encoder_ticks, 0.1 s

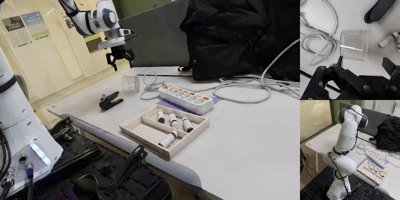R joints 4 35 24 -105 -15 138 -2, 578 293 144, -2 5 -100, -58 81 5, 89. Camera -19 -620 373, 56 73 -38, 68 -67 -29
2095,2451,2319,851,1882,3622,2030,89

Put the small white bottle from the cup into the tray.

2132,2413,2327,808,1881,3619,2087,88
